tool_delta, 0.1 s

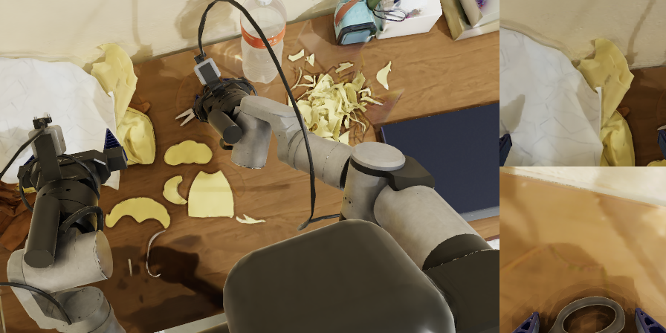R -87 1172 391, -37 73 57, 84 0 55, 66. L -294 905 213, -16 59 79, 98 0 20, 103. Camera 1183, 0 98 18, 100 0 0

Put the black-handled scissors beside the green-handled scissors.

R497501501500499500499
